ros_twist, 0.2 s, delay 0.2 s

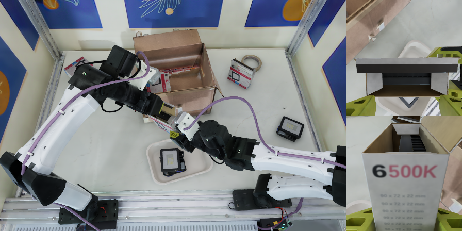R 213 -16 198, 64 66 -39, 76 -63 18, 37. L 248 55 298, 19 -55 -81, -64 -70 32, 50. Camera -175 18 942, 51 -3 -86, -7 -100 -1

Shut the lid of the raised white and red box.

right_twist: {linear: {x: 0.000, y: 0.000, z: 0.000}, angular: {x: 0.00, y: 0.00, z: 0.00}}
right_gripper: {position: 0.026}
left_twist: {linear: {x: 0.106, y: -0.086, z: 0.009}, angular: {x: -0.03, y: -0.05, z: 0.07}}
left_gripper: {position: 0.050}
